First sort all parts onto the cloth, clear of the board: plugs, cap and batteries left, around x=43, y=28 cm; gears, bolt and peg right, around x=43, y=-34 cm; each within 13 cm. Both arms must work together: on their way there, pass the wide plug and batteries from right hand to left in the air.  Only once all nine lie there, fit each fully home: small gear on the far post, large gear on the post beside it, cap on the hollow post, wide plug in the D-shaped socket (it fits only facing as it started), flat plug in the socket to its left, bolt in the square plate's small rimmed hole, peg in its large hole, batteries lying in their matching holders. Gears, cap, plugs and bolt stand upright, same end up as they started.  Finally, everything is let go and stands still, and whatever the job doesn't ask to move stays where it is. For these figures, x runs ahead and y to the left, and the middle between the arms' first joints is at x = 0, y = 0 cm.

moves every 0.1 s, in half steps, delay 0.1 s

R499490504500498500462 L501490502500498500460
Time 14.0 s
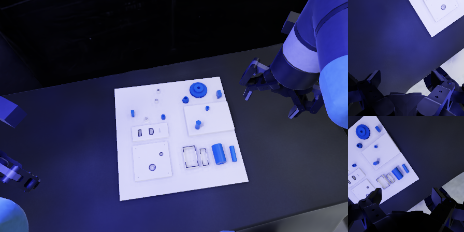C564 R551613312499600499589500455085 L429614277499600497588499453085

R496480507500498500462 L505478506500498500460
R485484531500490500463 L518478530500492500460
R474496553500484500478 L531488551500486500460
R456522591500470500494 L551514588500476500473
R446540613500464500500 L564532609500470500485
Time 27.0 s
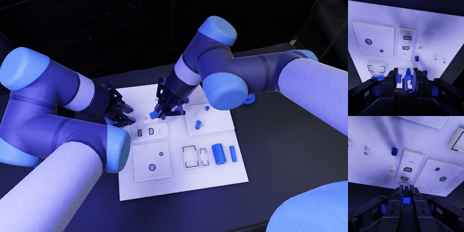C564 R488660330453587483532499405011 L473649324549586513474500597027

R475494484502518501490
R492494498
R495494496
R498494499
R498494499
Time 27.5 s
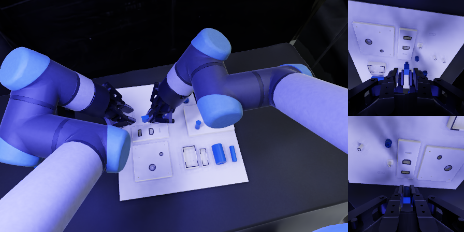C564 R485659328452587487525500403011 L473649324549586513474500597027

R498494499
R498494499
R498496499
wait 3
L501506502
L503514505501504498500
L513528506
L519536506
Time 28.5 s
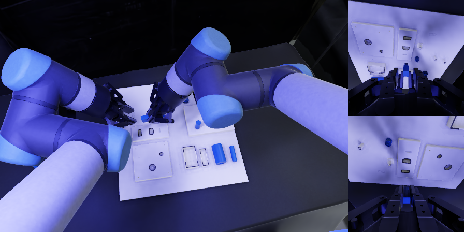C564 R485659328452587488525500403011 L473651325549586512475500597027

L523540507
L521540506
L516532503
L510522501
L502510499
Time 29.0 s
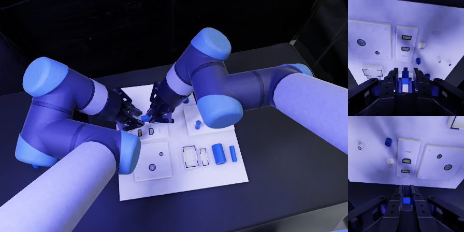C564 R485659328452587488525500403011 L478658326550586512476500597027

L499506498
L499504498
hold
hold
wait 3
L498498499500500500473
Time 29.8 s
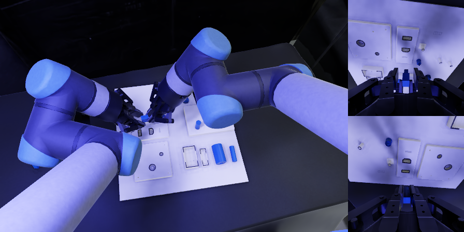C564 R485659328452587488525500403011 L478659326550586512476500597027

L498498499500500500473
L498498499500500500476
L500498500500500500489
L500498500500500500489
L500498500500500500489
R502500501500500500514
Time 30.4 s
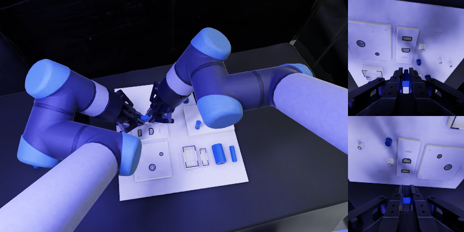C564 R485659328452587488525500403011 L478659326549586512476500597011

R502500501500500500513
R502500501500500500513
R500500500500500500505
R508494502 L500496500
R517488505 L500494500
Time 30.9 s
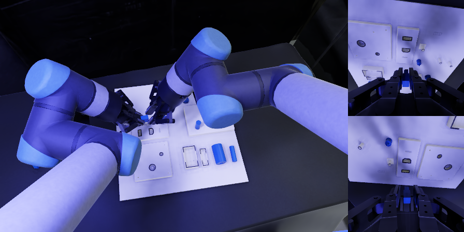C564 R485659328452587488525500403024 L478659326549586512476500597011

R533472510500500500519 L485484500
R540462512500500500519 L471478498
R541456508500492500518 L433480493
R537458503500484500506 L405492489
R548472491500460500500 L369498484
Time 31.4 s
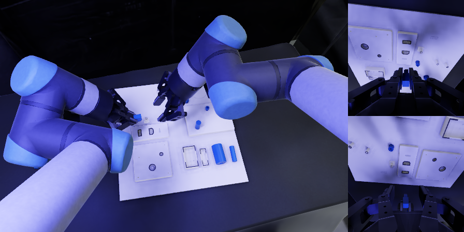C564 R493651329452587485529500404043 L468656324549586512476500597011

R563488483500442500500 L358500481
R584504477500416500500 L347506480
R595512474500406500500 L347514480
R602534472500398500500 L345538481
R605554470500400500500 L346556479
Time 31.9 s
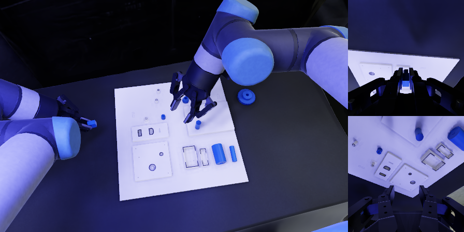C564 R511651324469587461579500438043 L435658320549586512476500597011

R602580472498398499500 L346584479
R604592472498400499500 L347596480
R588586476498412499500 L370592482
R578572477498426499500 L389576486499498502490
R546544484498454499500 L432546490
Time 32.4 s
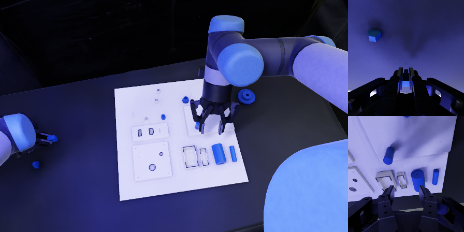C564 R532667319503587451600500506043 L404676315549586512476500597011

R526528489498474499500 L458530494
R506512493498494499500 L486512498
R502508494 L494508500
R502506494 L498504501
R502506494 L498504499
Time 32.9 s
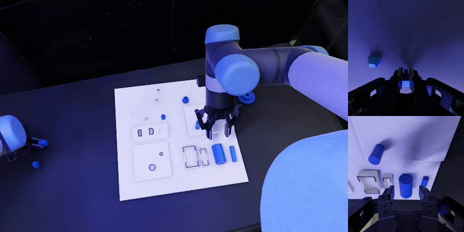C564 R535670318508587452599500516043 L399679315549586513475500597011

R501506496 L498504499
R499506496 L498504499
R501504496
hold
hold
hold
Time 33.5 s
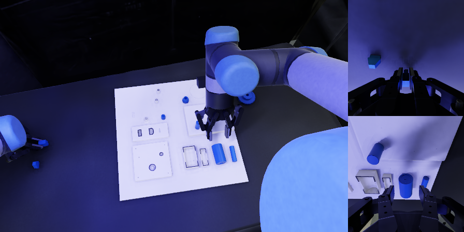C564 R535671318508587451599500517043 L399680315549586512475500597011

hold
R499506496 L500506500
R498512491500498500500 L500514500
R499526483 L500518500
R502536480 L500518500
R503542476 L501512498
R505542476 L501508498
R504534480 L501502496500500500514
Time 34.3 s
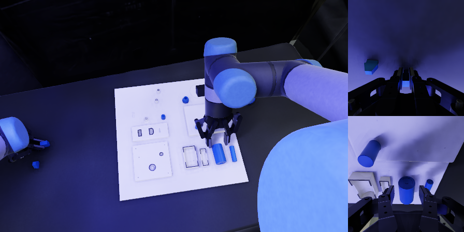C564 R535678313509587451598500517043 L399683315549586513475500597011

R504526487 L501500496500500500512
R502512494 L501500498500500500512
R501504498
L501488498
L501476498
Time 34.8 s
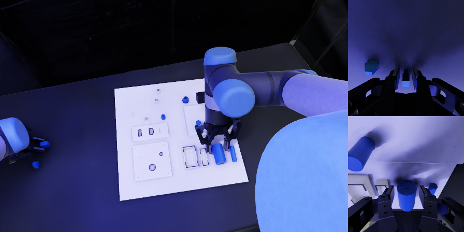C564 R536682311509587451598500518043 L399683315549586513475500597023

R500500500500500500460 L504446499
R499500502500500500460 L506424500
R499500502500500500460 L534394498
R500500500500500500469 L560382495
R500488500500500500469 L603382489500500500524
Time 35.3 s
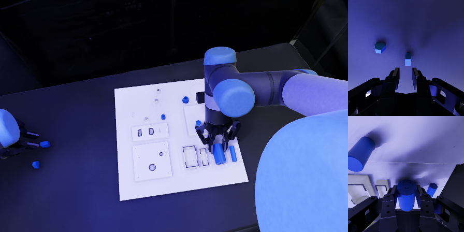C564 R536682311509587451598500518031 L403666314549587513475500597023

R500476500500500500469 L629394486500500500524
R490446499500510500490 L651424482500500500522
R477422500502522501490 L656448481500500500510
R446404499502550501490 L656478479
R423402498502570501490 L656490479
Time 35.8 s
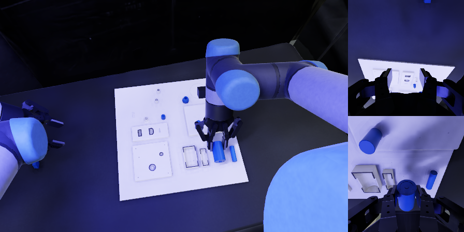C564 R533672311504586450600500509031 L431650311548587513475500597047

R403424496502590501490 L656498479
R397446497502598501490 L656498479
R392474497502602501490 L647498481
R390486497500602500490 L639498483500498500500
R393496495500600500490 L605498485
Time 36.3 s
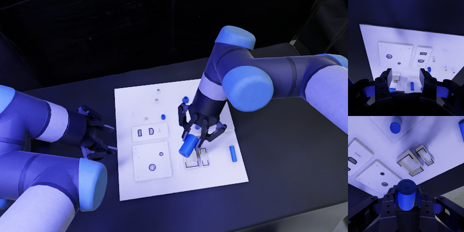C564 R509659310468586462576500436031 L468649306548587513474500597047

R393496494500600500490 L577500487
R414496495502582501490 L535500494
R431496494500564500490 L518498497
R461496497500534500490
R478496498500518500490
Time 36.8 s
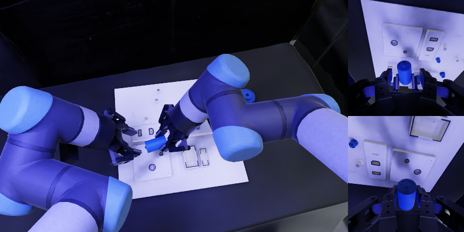C564 R491659309452587486527499404031 L478649305548587513474500596047

R496496499
R498498499
hold
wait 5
L503508503501502498500
L505514504501504498500
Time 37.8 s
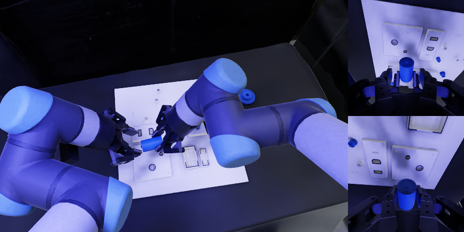C564 R490659309452587487525500403031 L478649305548587513474500596047

L513528506
L519536506
L524544505
L524544505
L516536503
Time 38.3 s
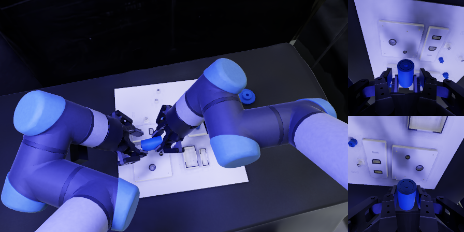C564 R490659309452587487525500403031 L482656306549586513475500597047

L512526503
L504514501
L502508501
L499504498
L499504498
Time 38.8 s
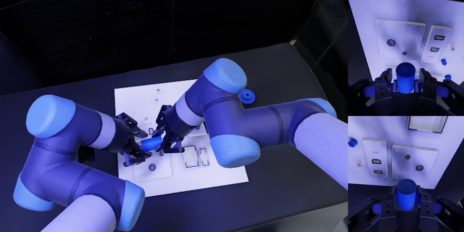C564 R490659309452587487525500403031 L484659307549586512475500597047

hold
hold
hold
L500500500500500500460
L500500500500500500460
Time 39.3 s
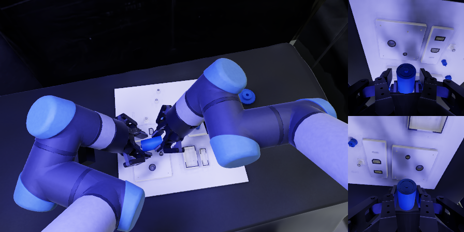C564 R490659309452587487525500403031 L484660306549586512475500597045

L500500500500500500460
L500500500500500500469
L500500500500500500469
L500500500500500500469
R500498500500500500514
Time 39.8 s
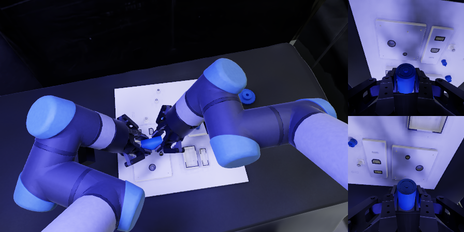C564 R490659309452587487525500403031 L483660307549586512475500597031

R500498500500500500514
R500498500500500500514
R500500500500500500509
R508494502 L500496500
R517486505 L500492500
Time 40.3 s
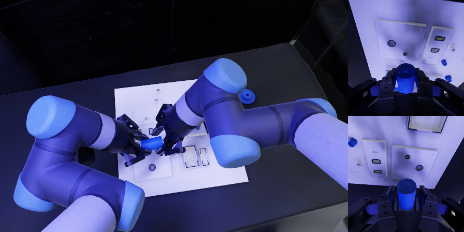C564 R490659309452587487525500403045 L483660306549586512475500597031

R533472510500500500485 L487486496
R542462512500500500485 L473482494
R545456511500494500485 L436484483
R539456509500486500500 L408492473
R555474510500460500500 L373508463
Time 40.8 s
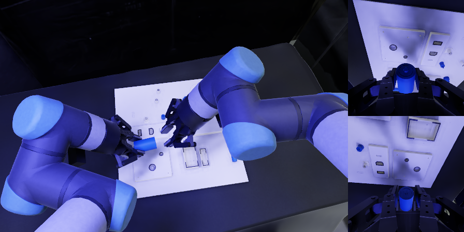C564 R498651310452586485529500404029 L474657304549586512475500597031

R578490512502440499500 L360520459
R606518515502416499500 L350546456
R621534515500408500500 L351564454
R628566517498400499500 L357584456
R630584518498398499500 L362590457499500502490
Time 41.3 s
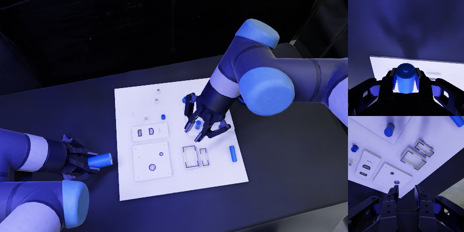C564 R520655313469587461579500438029 L442668294549586512475500597031

R627598516500400500500 L391576468
R627596516500402500500 L414558475
R602578514500420500500 L453528488
R582560512498436499500 L474512495
R544532505498466499500 L495500503
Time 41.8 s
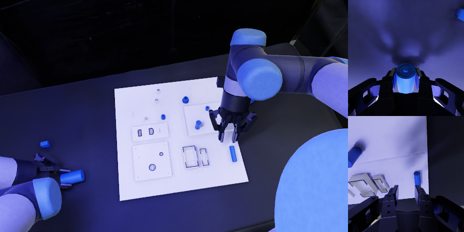C564 R545673316501587451600500503029 L425680288548587512476500597031

R523518500498484499500 L497498503
R505506497 L499498504
R505506497 L497498503
R503504497 L497498503
R503504497
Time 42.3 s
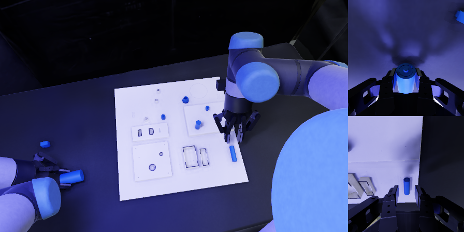C564 R547675317504587451600500509029 L425680289548587512476500597031

R503504497
R502504499
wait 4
R500506494 L502506501
R499512489 L502512501
R501524484 L502516501
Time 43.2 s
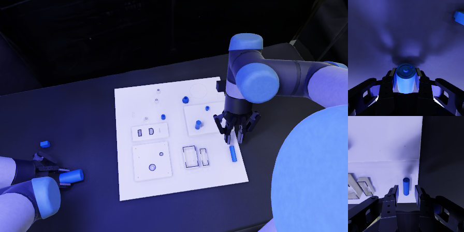C564 R548676316505587450600500509029 L424681289548587512475500597031

R502534480 L501516498
R501532482 L503512497
R500524485 L503508497
R500512494 L501502498500500500514
R501506496 L501502498500500500512
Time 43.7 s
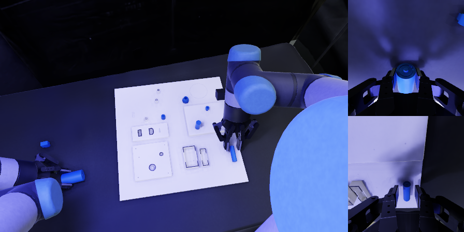C564 R548682313505587450600500509029 L424683289548587512475500597031

L501502498500500500512
L502500499500500500505
R501500498500498500471 L501488498
R500500500500498500471 L501478498
R500500500500498500472 L500448500
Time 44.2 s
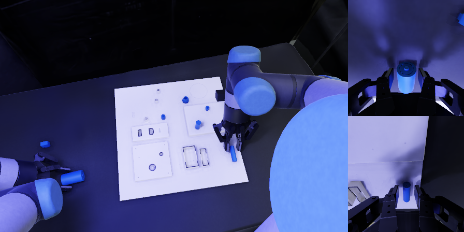C564 R548682312505587450599500510014 L425681289548587512475500597042

R500498500500500500487 L500424500
R498488499500502500487 L513394506
R498476499500504500487 L526382510
R475446499500518500490 L564386523500500500487
R454422499500532500490 L592396529500498500487
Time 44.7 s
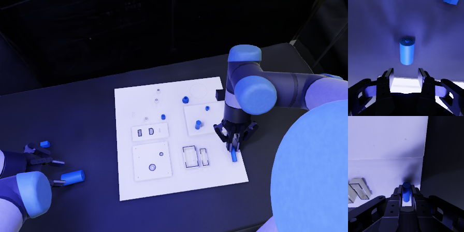C564 R547679312504586450600500508013 L428663290548587512475500597041

R411404499502562501490 L626426539500498500489
R385402495502580499490 L639446543
R360424494502596499490 L649478546
R356446493502598501490 L650490544
R354474492502602501490 L634500540
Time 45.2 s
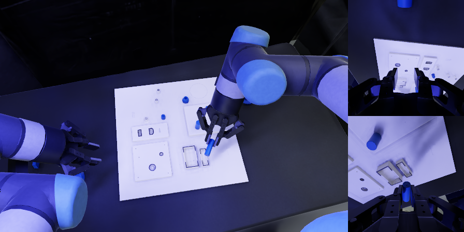C564 R522661310474586457586500449013 L460650299548587513474500597029

R354486492502602501490 L621500536
R365496491500594500490 L582500526
R375498492500586500490 L555500518
R412496493500560500490 L522500509
R441496495500540500490 L511500505
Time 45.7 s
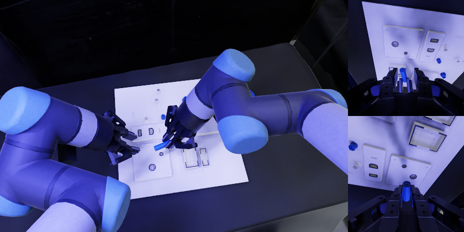C564 R493660309453587484531499405013 L478650305548587512474501597029

R477496500502514501490
R490498499
hold
hold
hold
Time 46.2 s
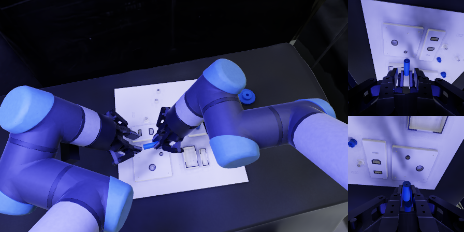C564 R490659309452587487525500403013 L478650305548587513474500597029

hold
L503506503
L507512504501502498500
L515526506
L520536504
L522544502
L522544502
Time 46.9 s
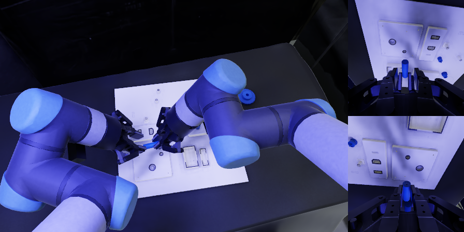C564 R490659309452587487525500403013 L481654306549586513475500597029

L516534501
L511524499
L503512497
L501508496
L499504496
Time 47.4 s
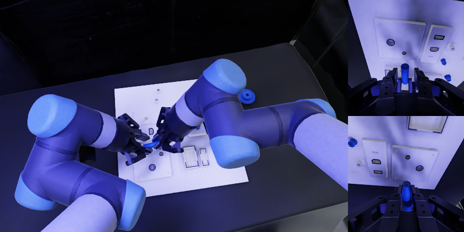C564 R490659309452587488525500403013 L484659307549586513475500597029

L497504495
L499502498
hold
hold
hold
L498498499500500500470
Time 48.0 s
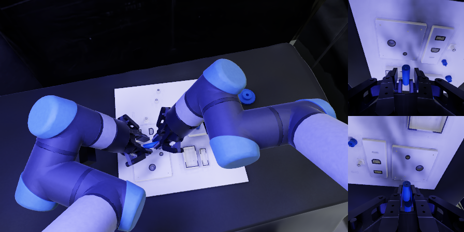C564 R490659309452587488525500403013 L484660307549586512475500597029

L498498499500500500470
L498498499500500500473
L500500500500500500487
L500500500500500500487
L500500500500500500487
R500500500500500500514
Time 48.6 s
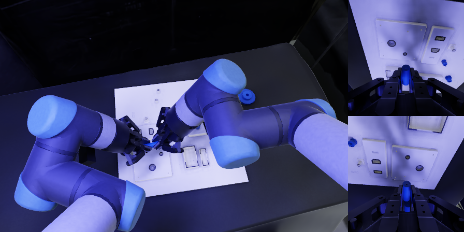C564 R490659309452587487525500403013 L484660307549586512475500597013

R500498500500500500513
R500498500500500500513
R500498500500500500506
R508494502 L500496500
R515488505 L500494500
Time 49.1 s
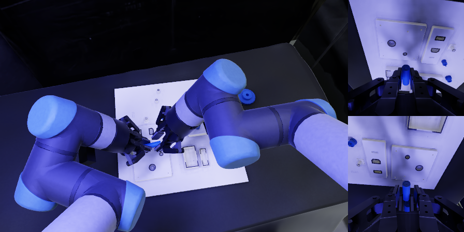C564 R490659308452587487525500403027 L484660307549586512475500597013

R531472509 L485486500
R542460514 L471482500
R540452518502494499500 L433484501
R534454520505488497500 L406492499
R537472536513464491500 L371506497
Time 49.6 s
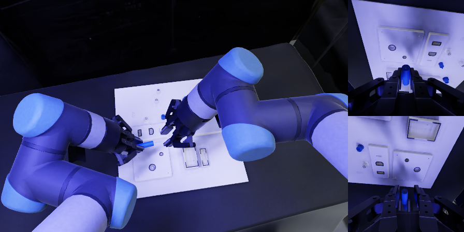C564 R497652310452587487528500404027 L476658306549587512475501597013

R551486553519446487500 L355516497
R566502574526422483500 L345542496
R574508582528414481500 L344562498
R578530588531406480500 L349582495
R578548588532406478500 L353590496
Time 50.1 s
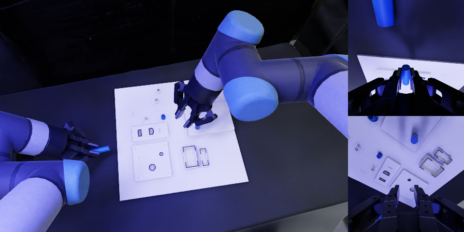C564 R511651325473595483576510436027 L440668304549586512475500597013

R578574588532406478500 L380578496
R578590590532408478500 L404562499
R570588579527418481500 L447532503
R563576571524426482500 L470518502
R541548543516452488500 L493504502
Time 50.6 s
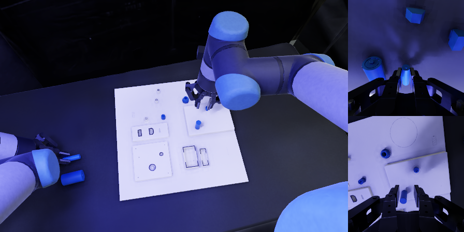C564 R527668344497600496600503501027 L421680304549586512475500597013

R526534526509470492500 L495502503
R510516507501492498500
R508510502
R504504501
R504504501
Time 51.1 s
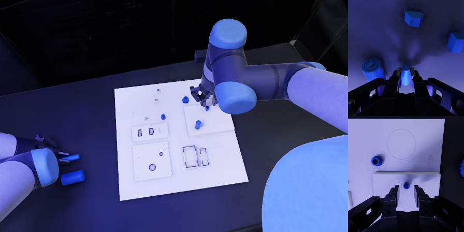C564 R530672347500600500599500514027 L421681304549586512475500597013

R502502501
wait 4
R500508500 L502506501
R499516498 L502514499
R499530498 L502518499
R499540498 L501518498499500502490
R499536498 L502510501
R499524496 L502506499
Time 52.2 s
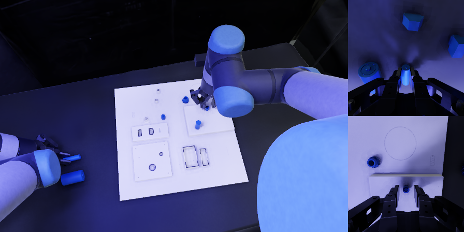C564 R530678347500600500599500514027 L421683304548587512475500597013

R499510496 L502500499500500500514
R499506496 L501500498500500500512
R499504498 L501500498500500500512
R499504498
R499502498500500500473 L501488498
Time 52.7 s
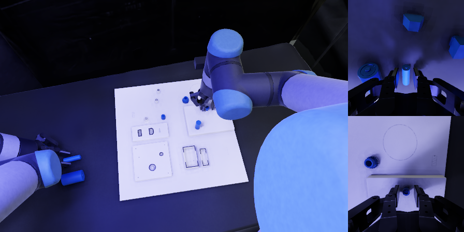C564 R530679347500600500599500514027 L421684304548587512475500597025

R501498498500500500473 L500476500
R500498500500500500474 L504450501502502501500
R500498500500500500489 L507432504502506501500
R500492500500500500488 L531434515505520506500
R499486502502500501488 L552450528507534511500
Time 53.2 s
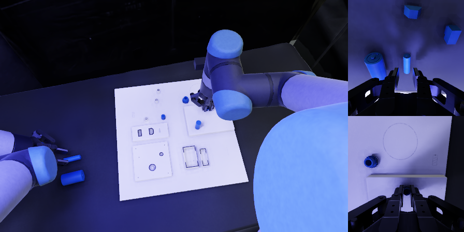C564 R530679347500600500599500514012 L422673304548587511479500598025

R499478502 L592476548511558518500
R499472502 L612488558515572521500
R502464501 L635498567517584526500
R506458500 L635500567517586526500
R531468495 L638500570517588526500
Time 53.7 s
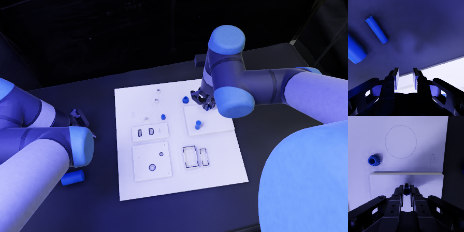C564 R530674346500600500599500514012 L447671317535594498533490594025

R553480489 L636500569517588526500
R595492476 L636500569517588526500
R620494469 L636502569517588526500
R640500462 L632504568515586525500
R640506462 L631504566516582523500
